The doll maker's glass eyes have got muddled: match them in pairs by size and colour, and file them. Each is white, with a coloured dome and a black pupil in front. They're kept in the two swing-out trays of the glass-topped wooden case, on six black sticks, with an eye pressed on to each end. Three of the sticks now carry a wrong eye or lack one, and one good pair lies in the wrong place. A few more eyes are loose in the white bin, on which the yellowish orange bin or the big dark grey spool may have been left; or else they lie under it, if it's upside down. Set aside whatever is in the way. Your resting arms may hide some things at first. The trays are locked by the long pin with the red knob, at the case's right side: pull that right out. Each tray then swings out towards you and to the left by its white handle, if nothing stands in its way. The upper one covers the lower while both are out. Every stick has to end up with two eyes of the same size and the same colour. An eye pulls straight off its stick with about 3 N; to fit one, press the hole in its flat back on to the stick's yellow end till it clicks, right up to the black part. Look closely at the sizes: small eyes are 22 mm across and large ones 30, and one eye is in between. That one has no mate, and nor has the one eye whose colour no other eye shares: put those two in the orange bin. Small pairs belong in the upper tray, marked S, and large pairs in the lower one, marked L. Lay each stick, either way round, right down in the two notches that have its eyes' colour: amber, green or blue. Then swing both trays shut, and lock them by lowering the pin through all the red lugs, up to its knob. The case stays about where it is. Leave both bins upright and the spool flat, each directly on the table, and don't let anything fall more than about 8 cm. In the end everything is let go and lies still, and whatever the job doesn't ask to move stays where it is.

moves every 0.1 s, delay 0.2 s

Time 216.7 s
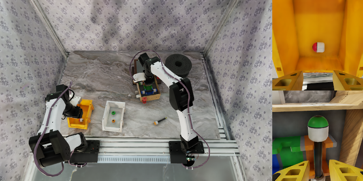C561 R517716390496599516482483597023 L407711328500600502599501488034

L530483501500524498500
L531484502499526498500
L529485502499526498500
L529487502498526498500
L529488502498526498500
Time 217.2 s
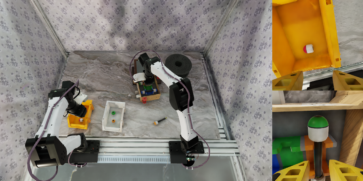C561 R517716390496599516482483597023 L417706330501600503592500461034

L529488503499526498500
L530487506501527498500
L531487510503527497500
L532488512504527497500
L533489515505526497500
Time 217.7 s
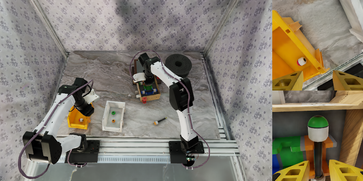C561 R517716390496599516482483597023 L429704332503600502572499431034

L533490516506527497500
L534491516506527497500
L534492515505527496500
L534492514505527496500
L534493513504527496500
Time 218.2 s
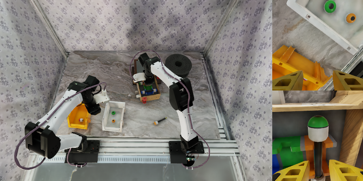C561 R517716390496599516482483597023 L441703335505600502544500410034

L535493512504528497500
L536494513504528497500
L536495513505528496500
L534497513505526496500
L532499512504523496500
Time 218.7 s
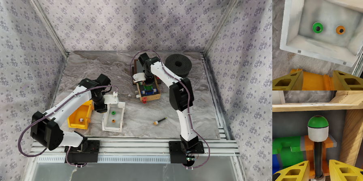C561 R517716390496599516482483597023 L453704338507600501510501401034

L524498510504516496500
L515501506502509497500
L508503503501505498500
L505506500500503498500
L503508498499502499500
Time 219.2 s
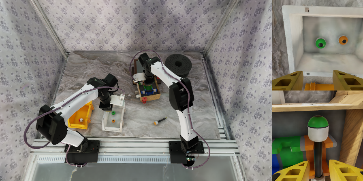C561 R517716390496599516482483597023 L459706340509600502492503400034

L502510496
L502509496498501500500
L502509496
L502509496497501500500
L502507496
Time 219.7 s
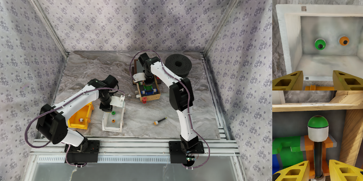C561 R517716390496599516482483597023 L459709339508600501491502400034

L503504497
L503502497
L503501497
L503501497
L503501497
L502501497
L501501498
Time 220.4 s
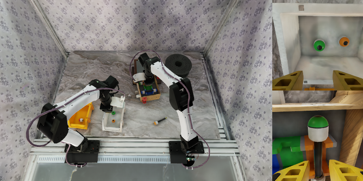C561 R517716390496599516482483597023 L459710339508600500490501400034

hold
hold
hold
R499504502 L503500502502501498500
R499508504501500500500 L506500503504502496500
R499512504 L506509504504502496500
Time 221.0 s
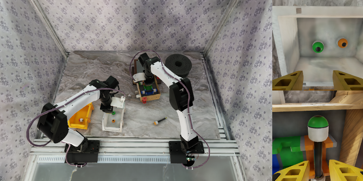C561 R517716390496599516482483597023 L459711338509600499490500401034

R500516503 L505517505503501497500
R500516502 L504520506503500498500
R500514501 L504520507503500498500
R500510502 L504520507503500498500
R500510502 L504520507503500498500
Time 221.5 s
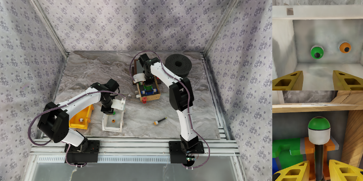C561 R517717390496599517482483597023 L460718338510599499488500401034

R500510501499500500477 L504521507503500498500
R500510500499500499477 L504521507503500498500
R500510501499500500491 L504521506503500498500
R500509501499500499491 L504520506503500498500
R500509501499500500491 L503518504501500499500
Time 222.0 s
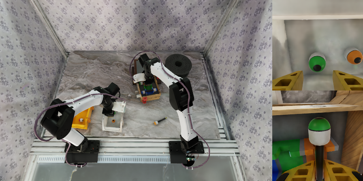C561 R517718390496598517482483597009 L460727338510599499488500401034

R500509501 L500518501500500500500
R502495497498500499491 L500512501
R505480494497500498491 L499506501
R505477493497500498491 L499501502
R505467493 L498501502
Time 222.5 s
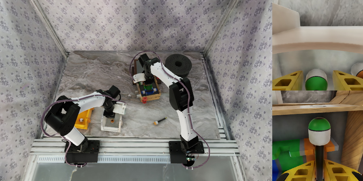C561 R517717390496599517482483597009 L460733338511599498488500401034

R505461492 L498501501
R505461490497500499491 L498501501
R505464489495500498491 L498501501
R505478476489500497492 L498501501
R504490465483500497492 L498501501
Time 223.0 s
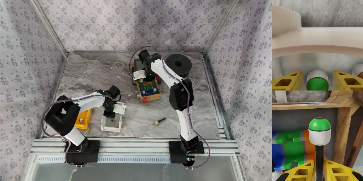C561 R517707390496599516482483597009 L460733338512599499487500401034

R504497465483500497492 L498501501
R505503468484500497491 L498501501
R505503473488500498491 L498501501
R505504475489500498491 L498501501
R504503477490500498491 L498501501
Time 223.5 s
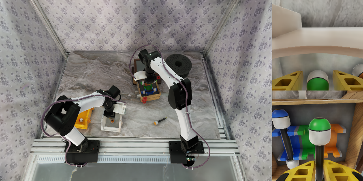C561 R519708384501600504481496598009 L460733338512599499487500401034

R501501483493500500491 L498501500
R499501488495500501491 L498501500
R497503490496500501491
R495502495499500503491
R494502498500500503491
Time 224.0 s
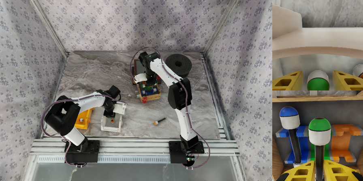C561 R521712381503600498481502598009 L461733338512599499487500401034

R493502498500500503491
R494499498500500503491
R494498497500500503491
R494498496500500503491
R494498496500500503491
R494498496
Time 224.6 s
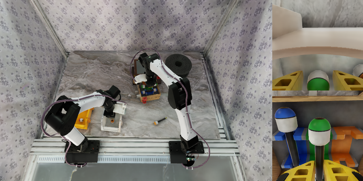C561 R520714382503600499481501598009 L461733338512599499487500401034

R495498497
R494498496
R494498496
R494498496
R494504498500499504491 L499500500500500501483
R493509501501498505491 L499500500500500501483
R494513499500498504491 L499500500500500501491
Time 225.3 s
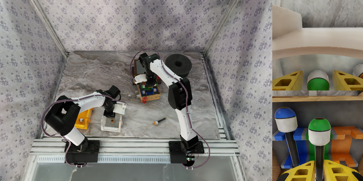C561 R520714382502600500481501598009 L461733338512599499487500401026

R495517497498498503492 L498500500500499501492
R495516497498498502492 L498500500500499501492
R496515498498498502492
R496514498498498501492 L497486498499500502490
R496514498498498501492 L496471496
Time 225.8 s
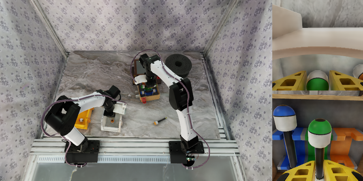C561 R520714381500600501481499598008 L461733338512599499487500401025

R495514498498498501492 L495466495
R496514498498498501492 L498458496
R496513498498498501492 L500453498
R496513498498498501514 L502450499
R496513498497498501510 L502450498
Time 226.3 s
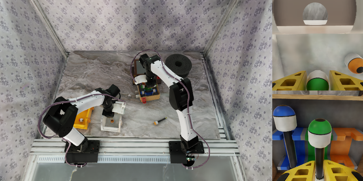C561 R520714381500600501481499598008 L458727337507600497488498401025

R496513498498498501508 L500451496
R496505497498498501500 L499451494
R497497497 L500451495
R498495497 L501450496501499497490
R501483493497499500500 L492460499502491498490
